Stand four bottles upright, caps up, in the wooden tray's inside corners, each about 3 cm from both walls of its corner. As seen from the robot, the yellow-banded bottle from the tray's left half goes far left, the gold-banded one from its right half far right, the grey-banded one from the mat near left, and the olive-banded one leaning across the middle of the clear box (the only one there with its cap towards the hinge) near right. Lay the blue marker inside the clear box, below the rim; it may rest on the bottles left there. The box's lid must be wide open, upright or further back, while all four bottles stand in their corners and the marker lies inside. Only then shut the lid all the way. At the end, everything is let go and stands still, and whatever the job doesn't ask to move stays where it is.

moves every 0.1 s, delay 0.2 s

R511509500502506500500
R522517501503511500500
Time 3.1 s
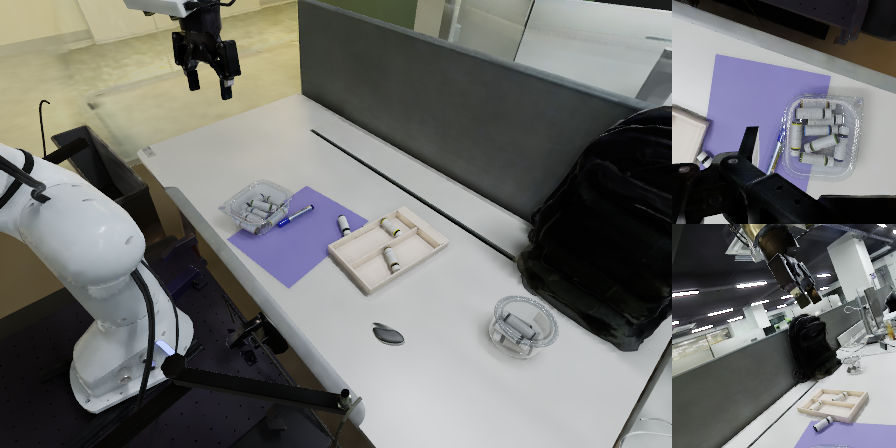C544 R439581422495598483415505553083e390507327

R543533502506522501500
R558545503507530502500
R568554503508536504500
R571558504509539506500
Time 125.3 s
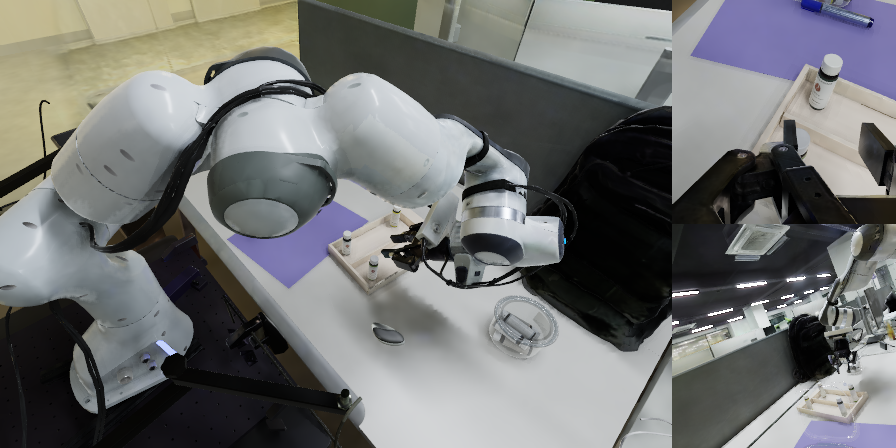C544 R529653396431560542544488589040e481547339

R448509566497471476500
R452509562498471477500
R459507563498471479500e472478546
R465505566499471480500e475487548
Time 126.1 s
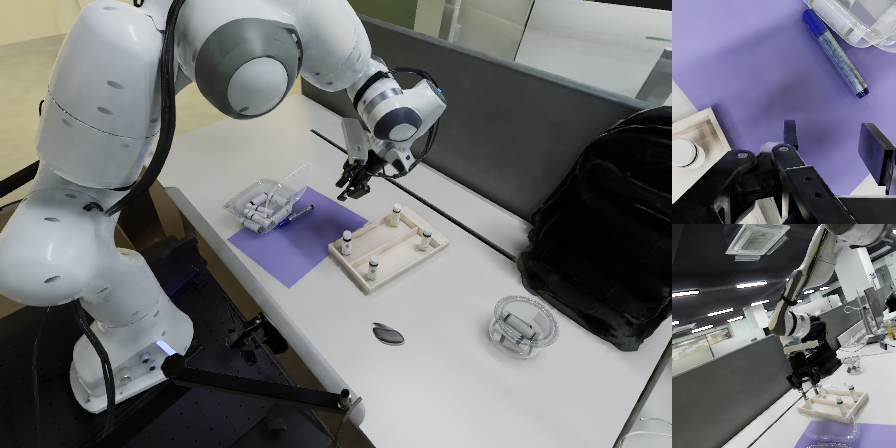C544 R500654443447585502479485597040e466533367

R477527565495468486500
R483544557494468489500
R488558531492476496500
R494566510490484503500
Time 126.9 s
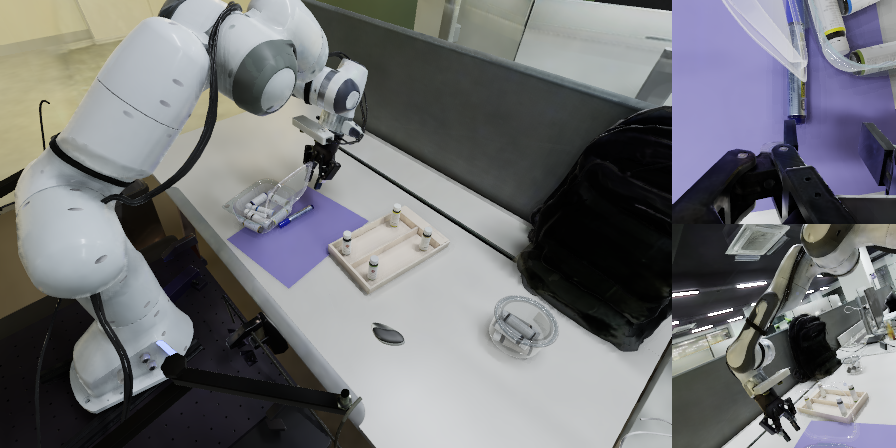C544 R483671462463587469435500576040e462548390

R505506501
R505503503
R505504503
R504505502
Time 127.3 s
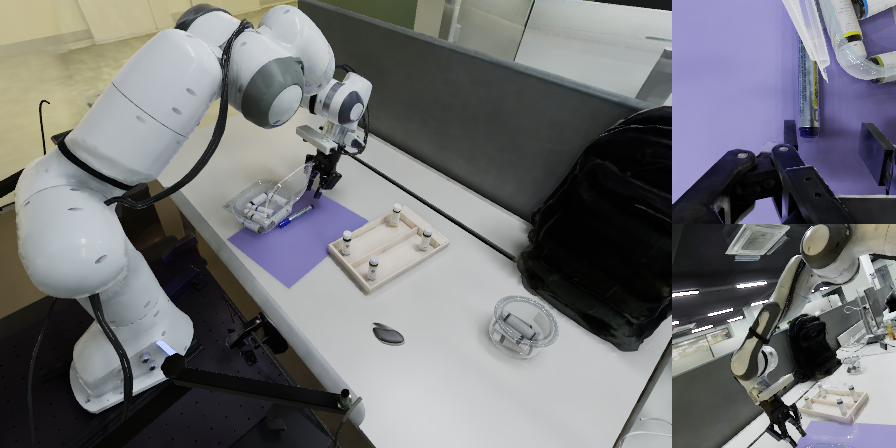C544 R483674461460586467435499576040e464553391

R503506502
R502506501
R501505501
R501503500
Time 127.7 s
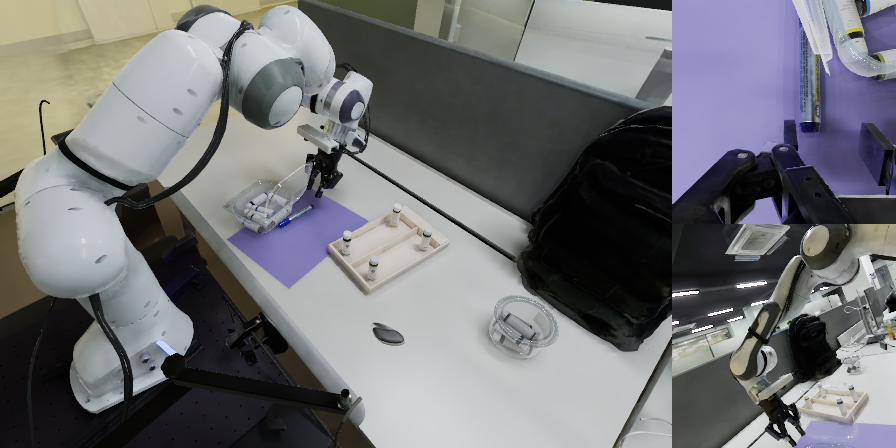C544 R484674461461586466434499575040e464554392

hold
hold
R501498499
hold
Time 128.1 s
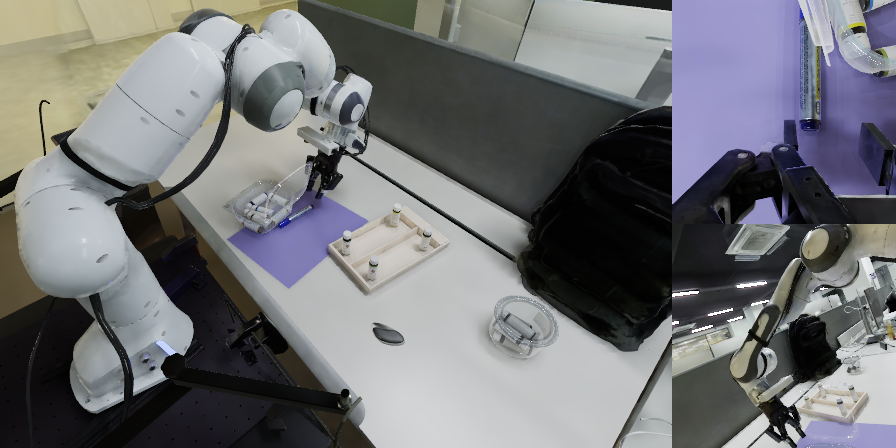C544 R484676461461586466433499575040e464555392

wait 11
R495507495495501504500
R491515490491501509500
R489522489490501510500
R487529493492502511500
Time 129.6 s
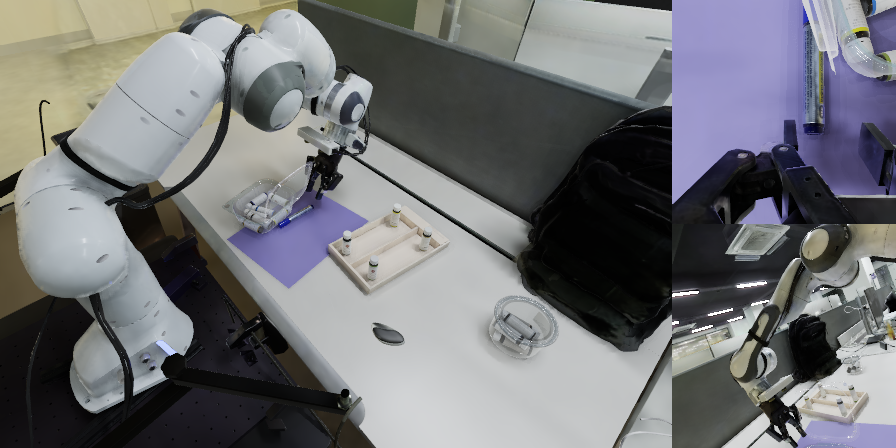C544 R483675458459583462433501574040e465556393

R487530498494502510500
R488527500495503510500
R491520504497503508500
R493515506498503507500
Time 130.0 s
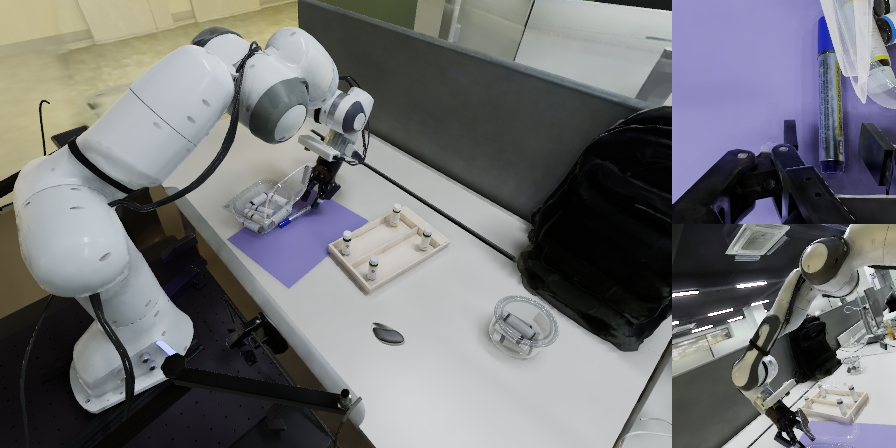C544 R480681454454576454432503573040e466563395

R493511505500503505500
R493509503500503504500
R493507504501503504500
R494506504501503503500
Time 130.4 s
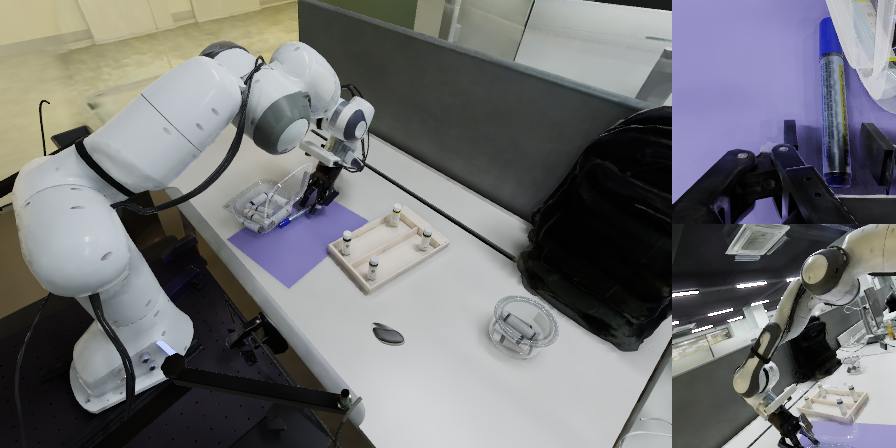C544 R478684453451573452432503574040e466568396

R494505505501503503500
R495505505501502503500
R495505505501502503500
R495505505501503503500
R496505505501502503500
R498505504
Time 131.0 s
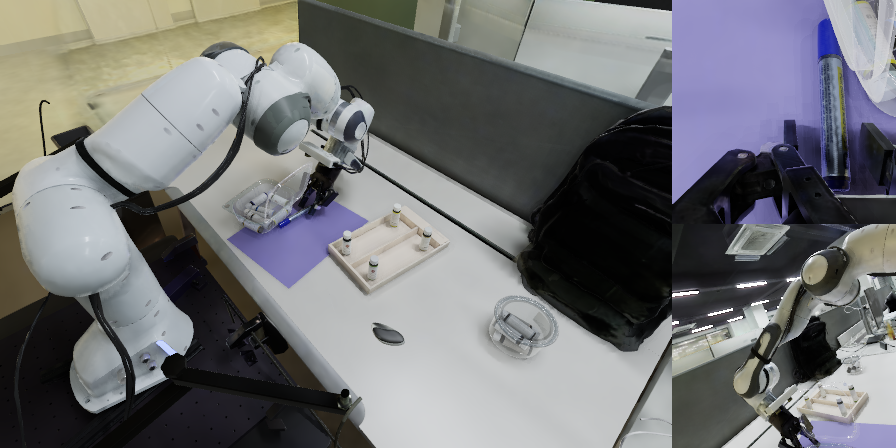C544 R477684453450572453433502574040e466568397

R500504503
R501502502
hold
hold
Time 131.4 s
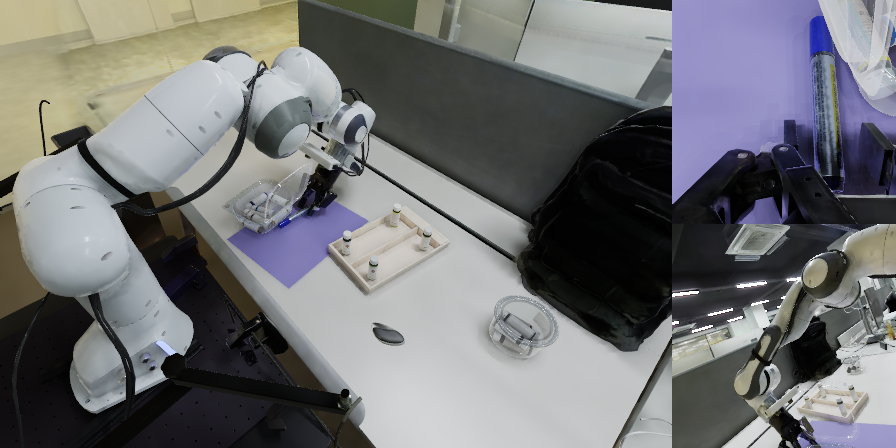C544 R477686453448572454434500575040e466570397

hold
hold
hold
hold
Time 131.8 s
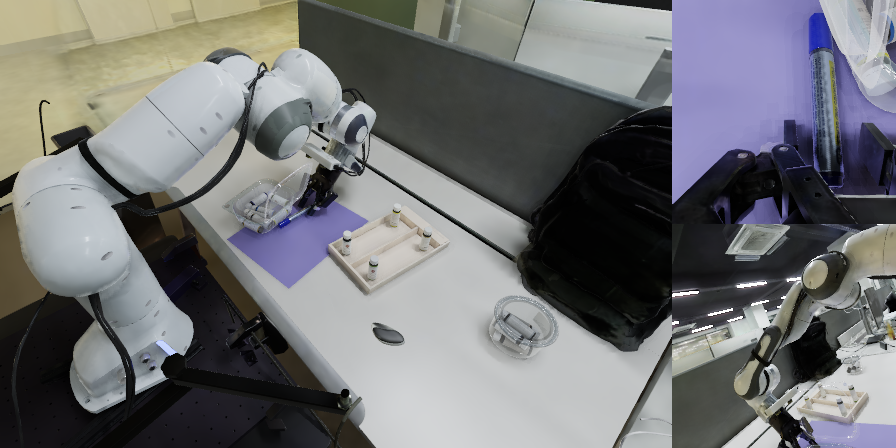C544 R477685454448572454434500575040e466570397

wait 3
R500501499
R500501499500500499460
R500501499500500499460
R500501499500500499462
R500501499500500499471
R500501499500500499481
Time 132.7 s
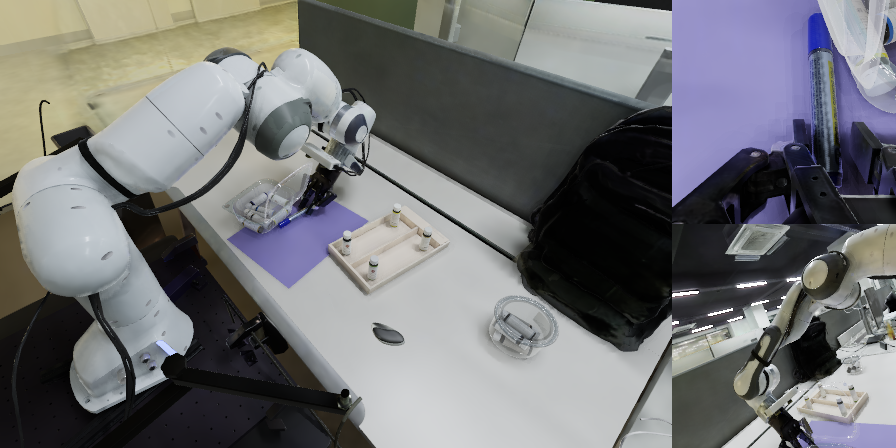C544 R477685454448572454434500575020e466570397

R500501499500500499484
R500501499500500499484
R500501499500500499484
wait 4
R504493502503500497490
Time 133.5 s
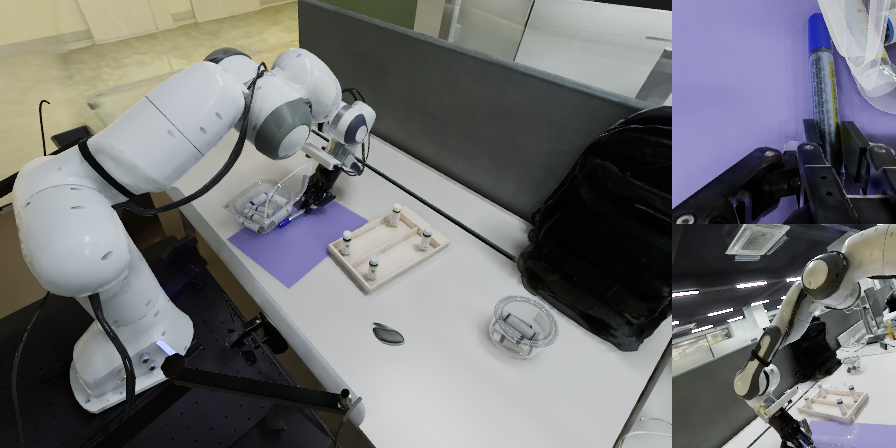C544 R477685454448572454434500575016e466570397

R508485505505500494490
R517473513509501489490
R525462519512500486490
R540454532514500483490
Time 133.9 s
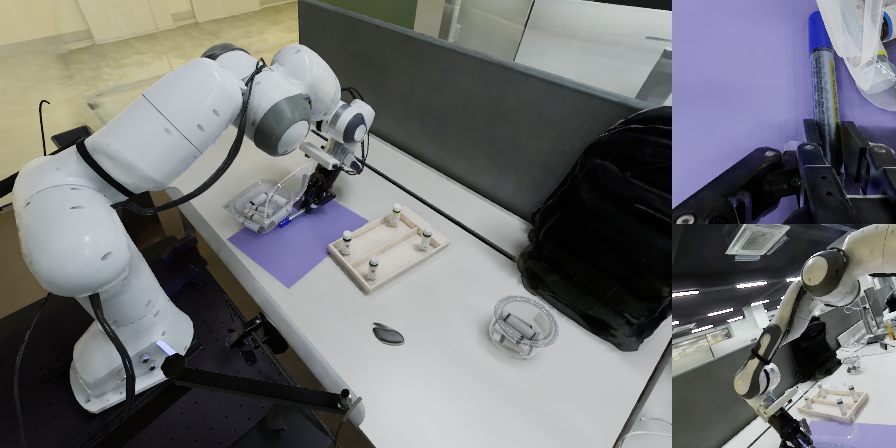C544 R478685456451576457434499575016e466566396

R551450542514500482490
R556451547514500482490
R558455549514500482490
R538455549512499485490
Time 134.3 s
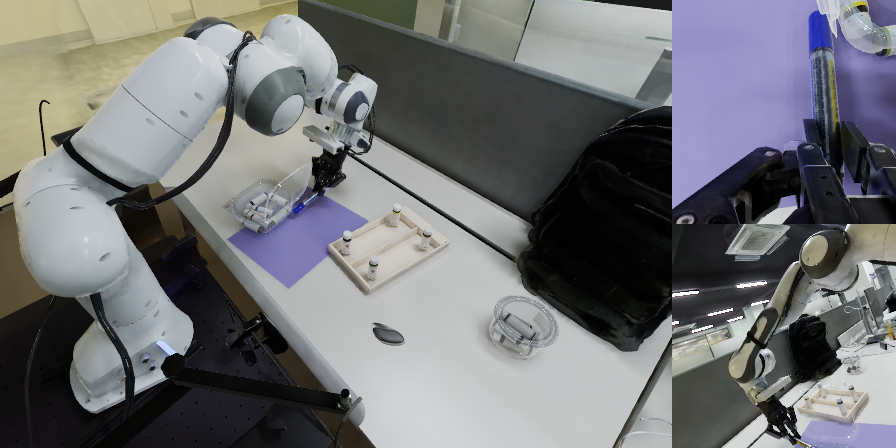C544 R491672467465589470434499575016e464556394

R518454549509498488490
R481455538504498493490
R454456529500498498490
R436472504494499504490
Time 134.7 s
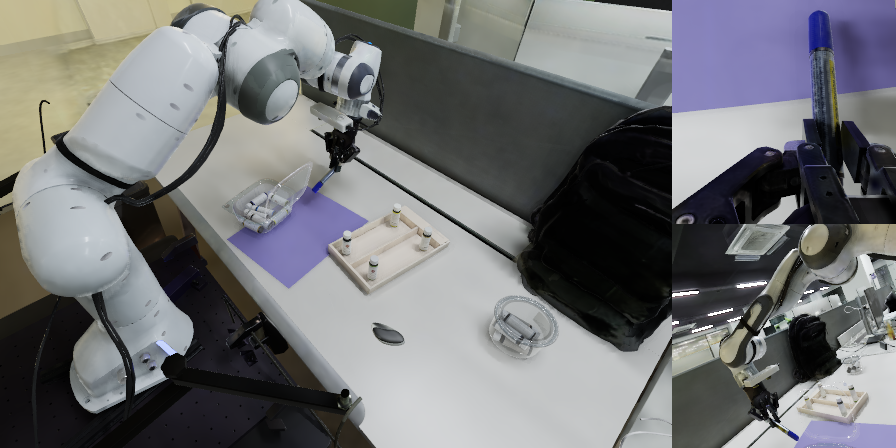C544 R499660480477595481434499575016e461551394

R427486480490501510490
R425499462487503515490
R426505453486505517490
R427505451485505518490e495484492
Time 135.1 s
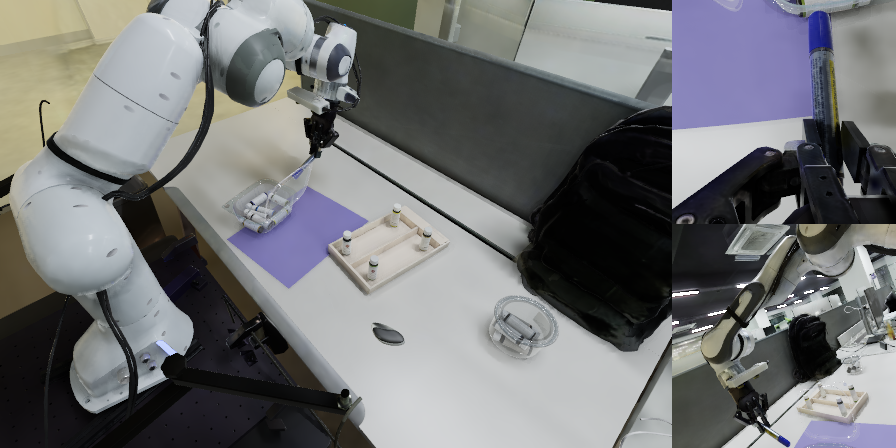C544 R480655481473593475433500574016e456546395

R427503452485505518490e495486493
R436504458488504515490
R446507463490503512490
R464509475494502507490
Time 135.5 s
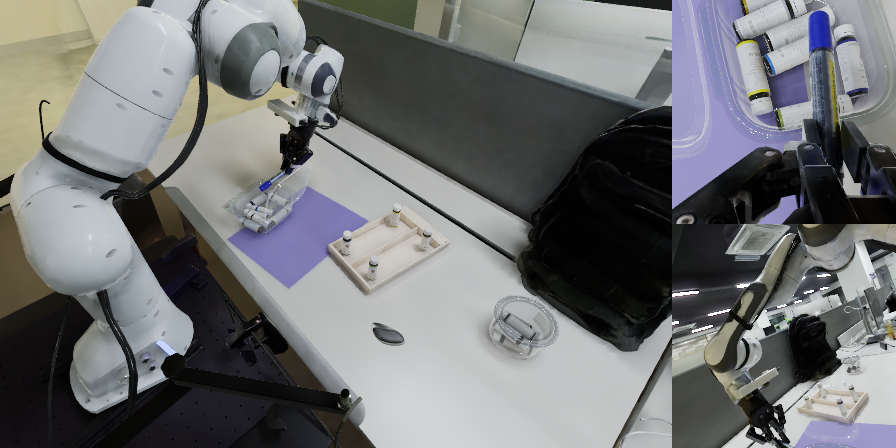C544 R459661467457583464436500577016e455543394

R477510487497502504490
R489503498499502502490
R494497503
R497493507
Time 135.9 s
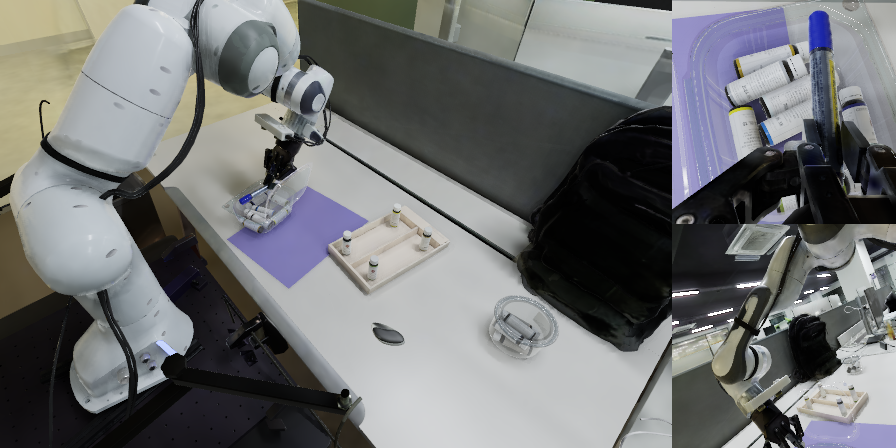C544 R450667459453578459436502577016e455543393

R498493508
R498493508
R498493508
R499493507
R500493506
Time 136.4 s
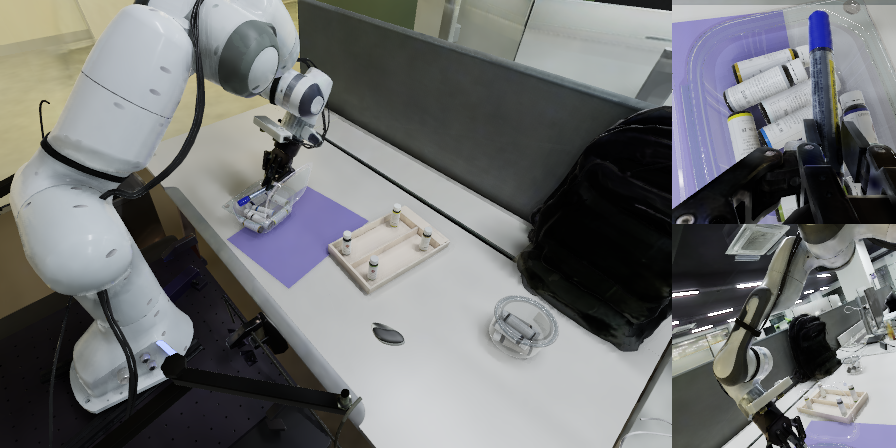C544 R449667459452578459437502578016e455543393

R500495504
R499496502
R498498500
R498499499
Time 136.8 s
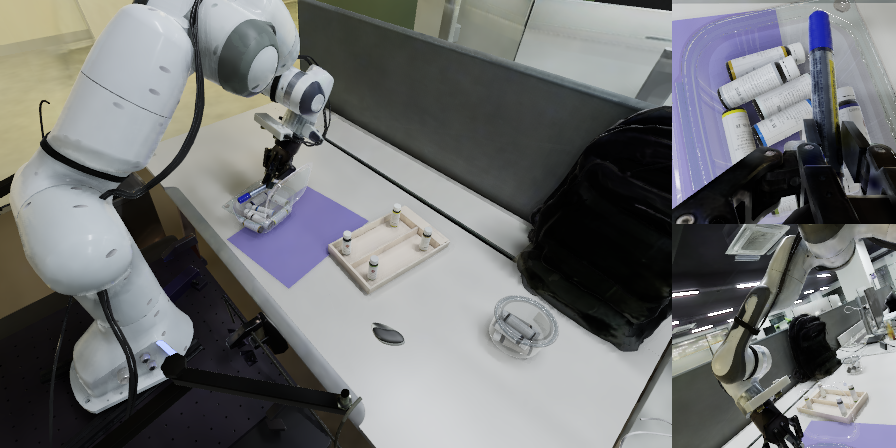C544 R450666461452578461438501578016e454542393

R499499498
hold
hold
hold
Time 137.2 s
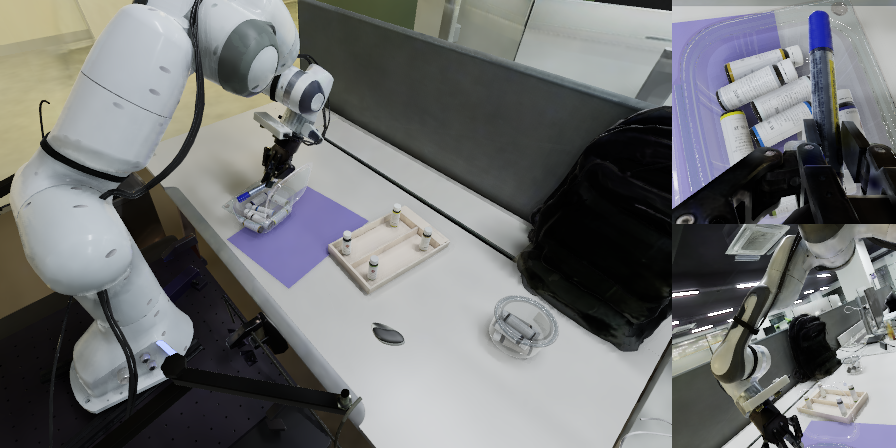C544 R449665460451578460438501578016e454542393

hold
hold
R499502501
hold
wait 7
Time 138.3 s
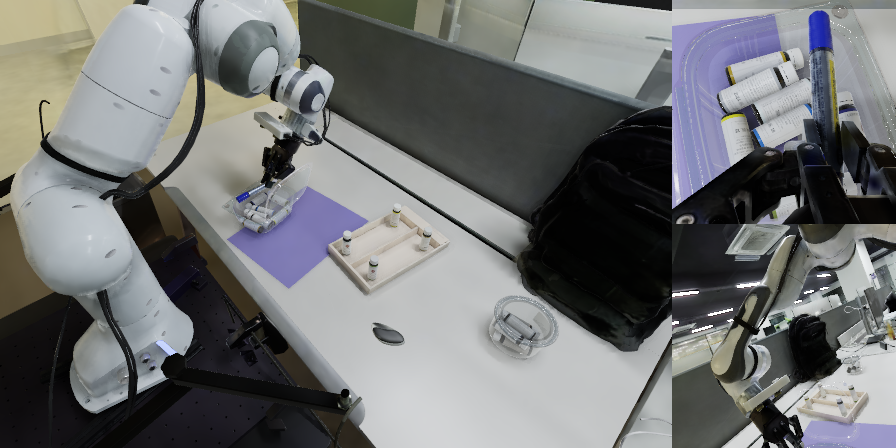C544 R449665460451577460438501578016e455543393

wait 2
R502508503
R502517505500499500490
R502524504500498500490
R502529503
R503527502501497499490
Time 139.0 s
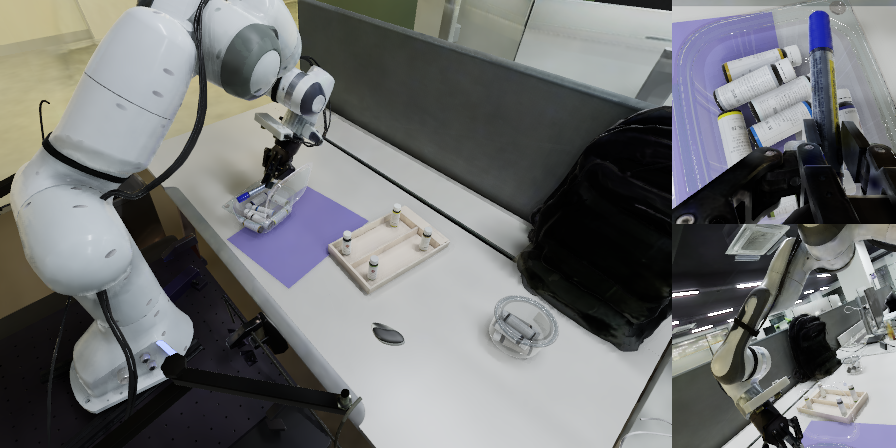C544 R449667461450577460438500578016e456545394

R505524502501497498490
R505518500502498498490
R506514499502498497490
R506509497502498497490
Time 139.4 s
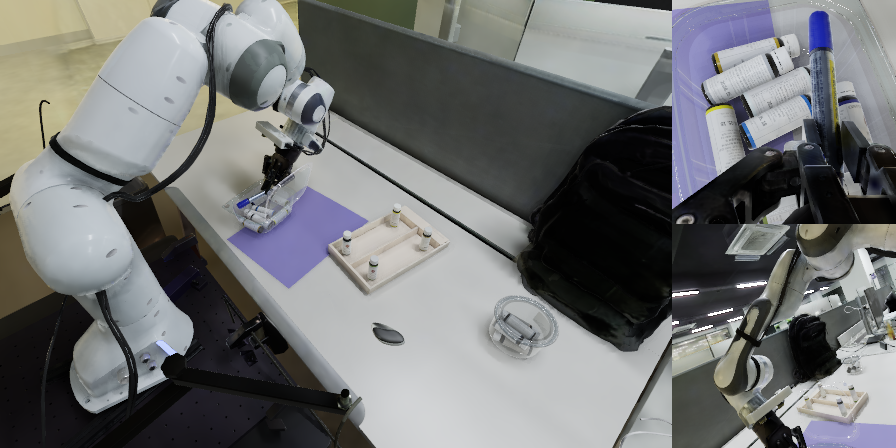C544 R448673461449576459437500578016e457549396

R506506495501498497490
R506505495501498497518
R506505495501498497518
R506505495501497497518
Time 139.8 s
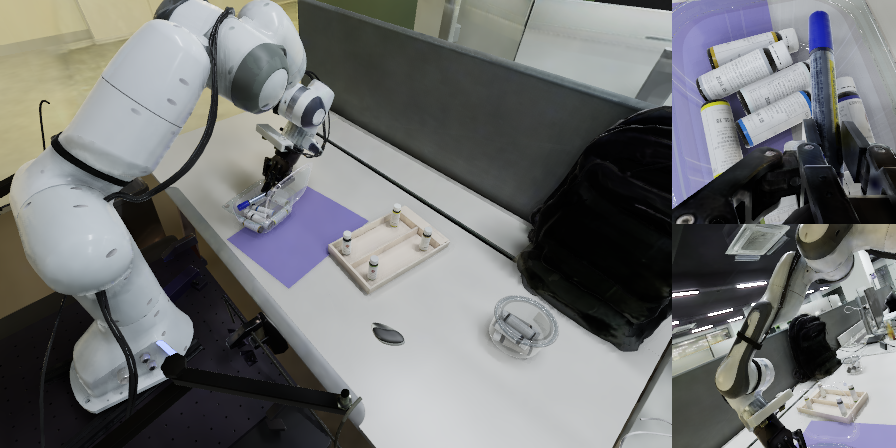C544 R448675461449576460438499578016e457550396

R506505495501497497511
R506505495501498497500
R504504496501498498500
R502503496
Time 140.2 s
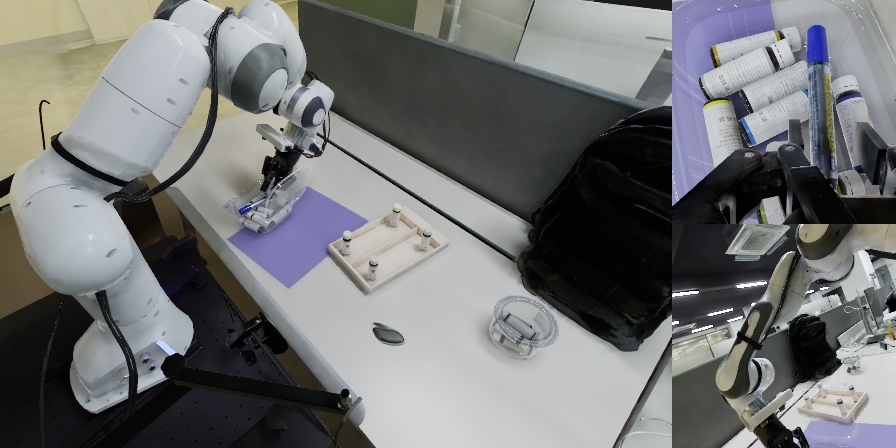C544 R449675461450576459437500578034e457550396

R501500497
R501498498
R501497499
R501496499
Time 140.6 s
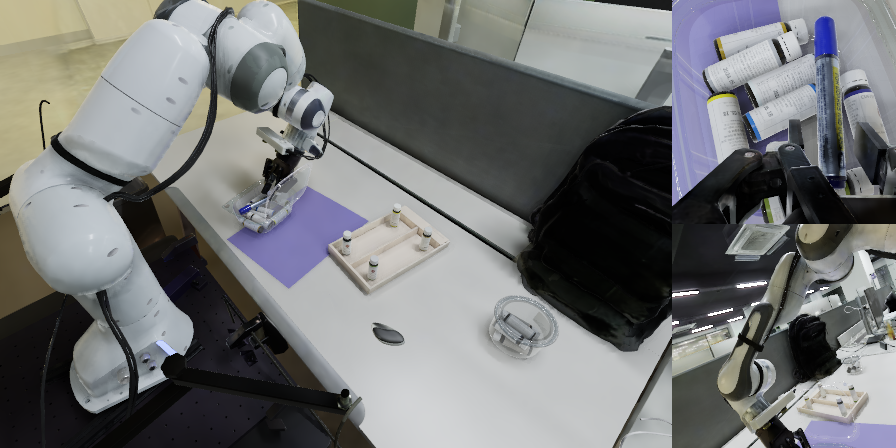C544 R449677460451577459436500577034e457550397

R501497499
R505485505
R510473512
R515454516
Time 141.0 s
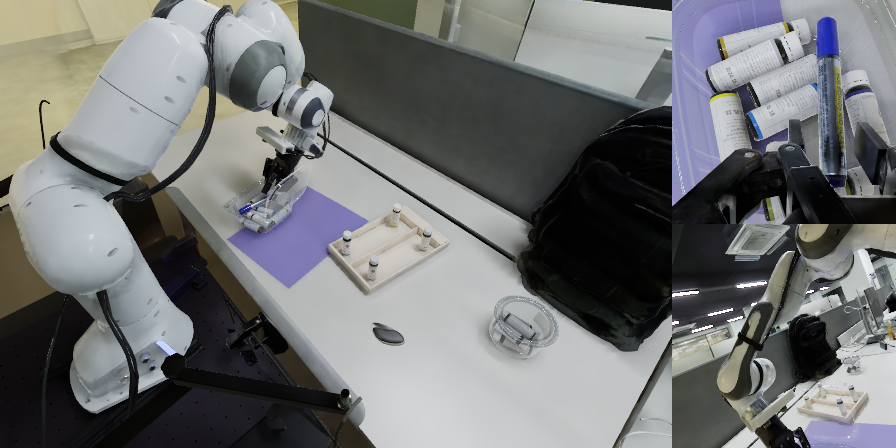C544 R450676461452578459436500577034e456549396

R519438519
R533438524503501497500
R544445529506502493500
R559469525511503487516
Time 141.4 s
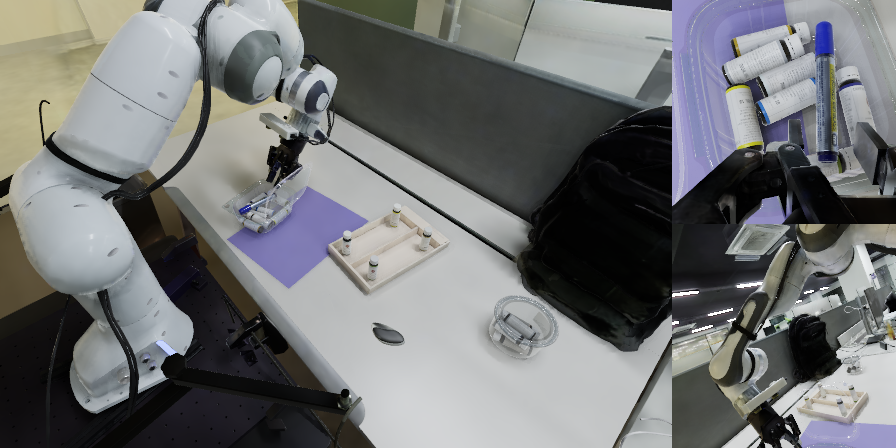C544 R456662465455580460435501576034e455545395

R572491518513504483516
R581506504514504483514
R585512492513504484505
R583511476511503486500
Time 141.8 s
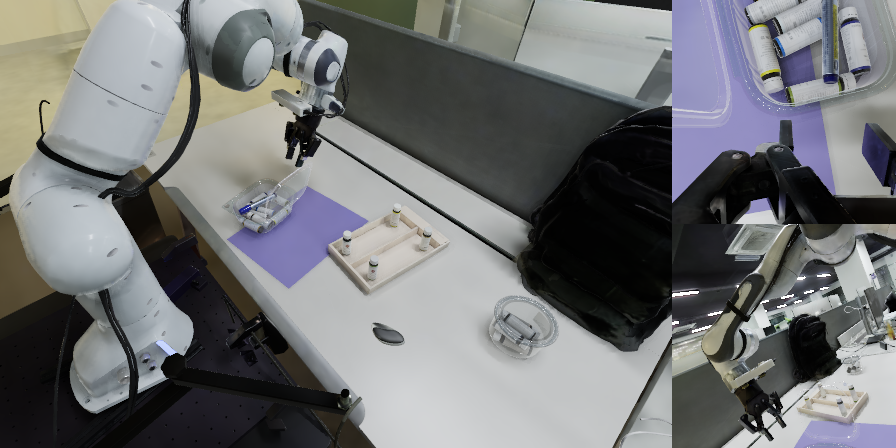C544 R476654473469591473438502578050e454540391

R581507466510503488500e509485476
R576502459509502490500
R573499455508502490500
R570497454508502491500
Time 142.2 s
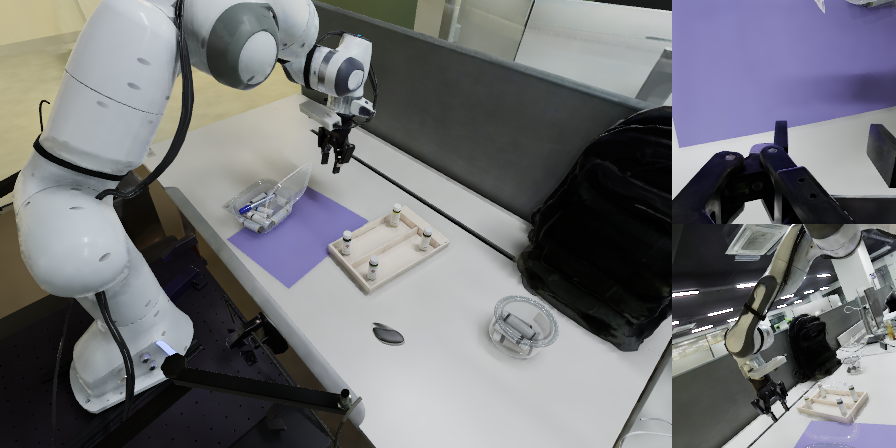C544 R503657465483597485440502580050e457536385

R569498453508502491500
R568499454507501492500
R567501456507501492500
R559509467506501494500
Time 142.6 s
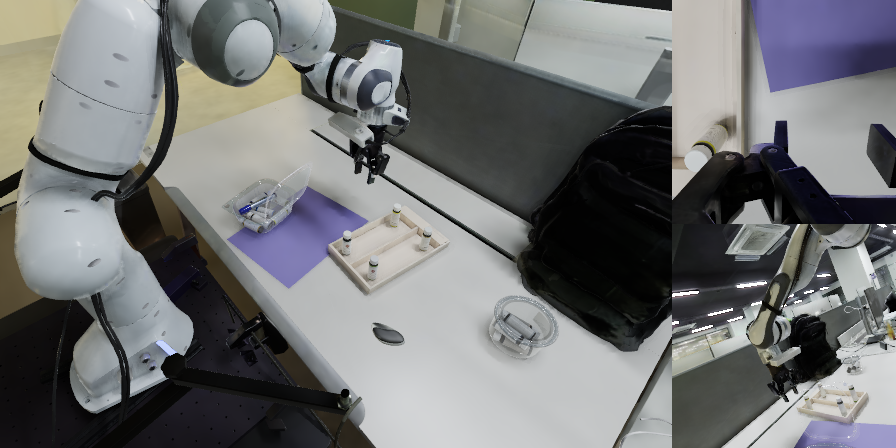C544 R527655451493600494442501581050e460533378

R552518477505501495500
R530526489503501498500
R512534498
R503531504
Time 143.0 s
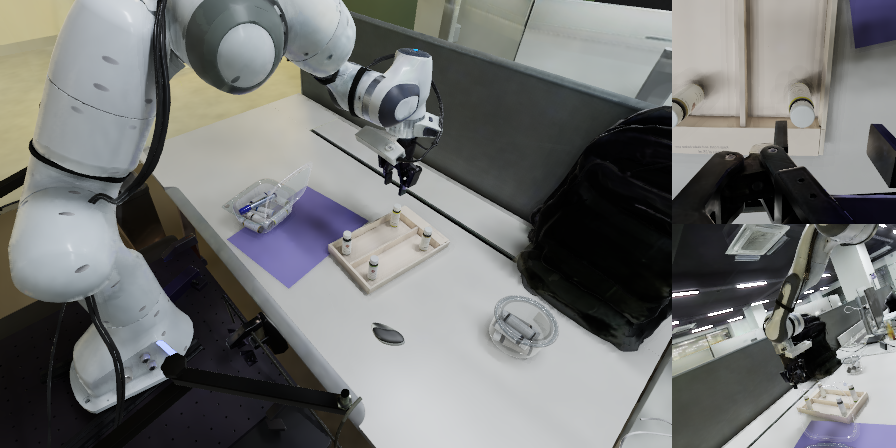C544 R544655440501600499443502582050e463533373

R500524506
R501517506
R502512506
R502510506
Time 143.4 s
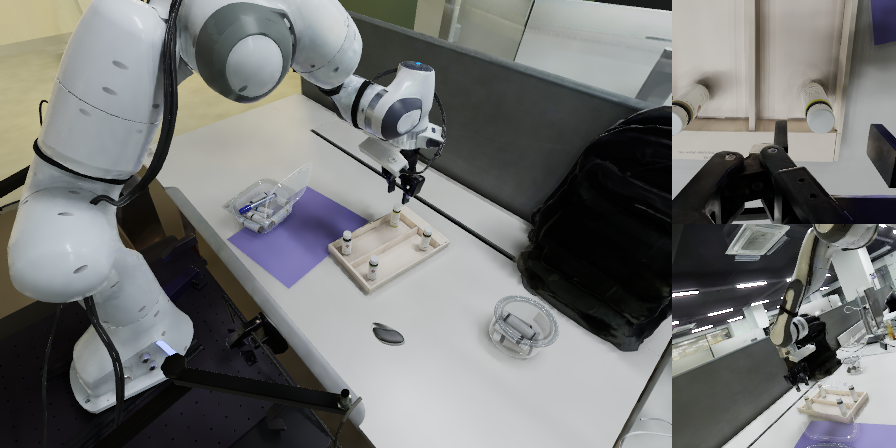C544 R544660440501600499443501582050e465535373

R502510505
R502510506
R502508506
R502505505
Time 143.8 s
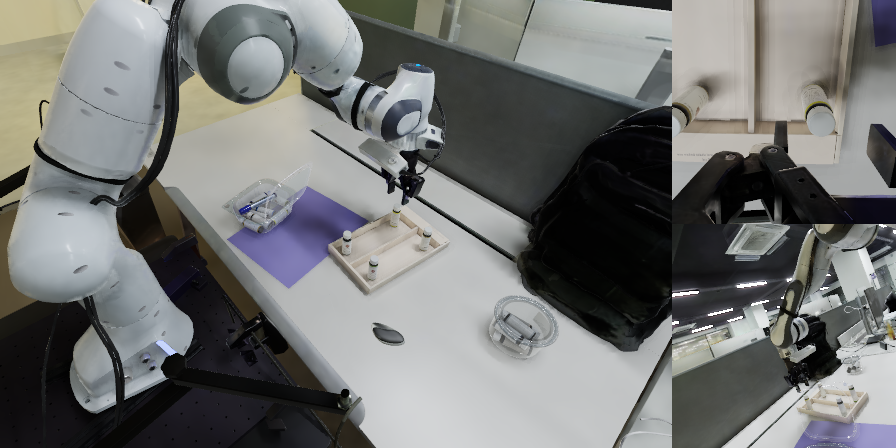C544 R544661440500600499443501582050e465536373

R502502503
R502499501
R501498499
R500498498
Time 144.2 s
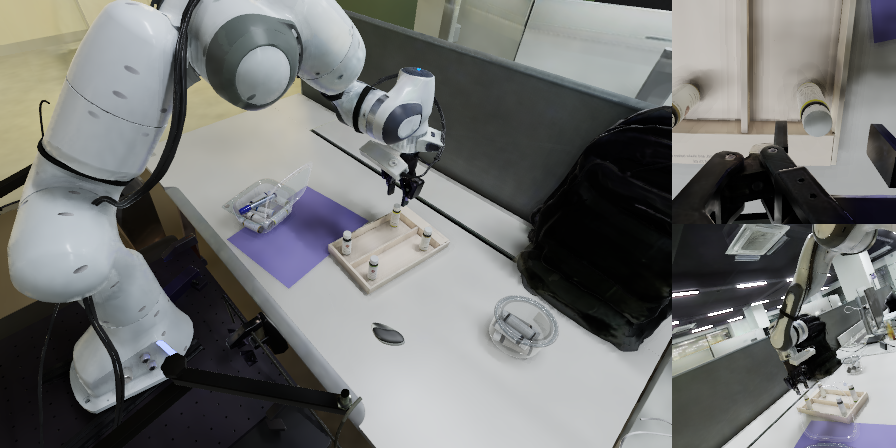C544 R545663441500600500443500582050e467538373

R498498498
R498499498
R497499499
R497499499
